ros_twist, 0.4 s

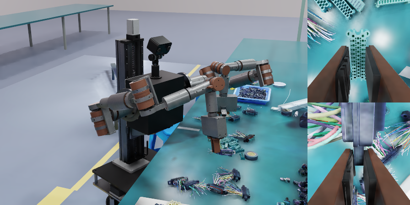R 632 -192 125, 27 -12 -96, 86 -41 29, 8. L 415 161 87, 0 0 -100, -67 -74 0, 13. Base. Camera 1447 -1395 861, -66 67 -34, 71 70 0

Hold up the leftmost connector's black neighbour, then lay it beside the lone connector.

right_twist: {linear: {x: 0.000, y: 0.000, z: 0.000}, angular: {x: 0.00, y: 0.00, z: 0.00}}
right_gripper: {position: 0.000}
left_twist: {linear: {x: -0.007, y: -0.025, z: 0.012}, angular: {x: -0.11, y: 0.35, z: 0.00}}
left_gripper: {position: 0.000}
cmd_vel: {linear: {x: 0.000, y: 0.000}, angular: {z: 0.000}}
